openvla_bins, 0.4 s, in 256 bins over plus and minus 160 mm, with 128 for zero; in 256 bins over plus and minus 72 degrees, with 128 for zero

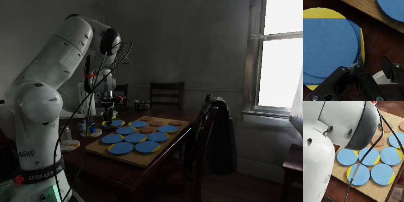R -276 146 1204, 5 98 20, -7 20 -98, 36. Camera 437, -4 -98 -21

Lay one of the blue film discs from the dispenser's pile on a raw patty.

128 129 128 128 128 128 102
